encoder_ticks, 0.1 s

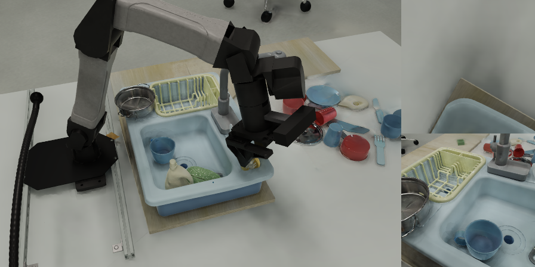R joints -31 109 93 -57 6 29, 341 -199 116, 20 -25 -95, -87 -50 -5, 51. Camera 81 -704 701, 21 70 -68, 96 -29 0
1699,3287,3111,1398,2120,2377,51

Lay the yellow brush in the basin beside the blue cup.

1699,3283,3112,1398,2117,2375,52
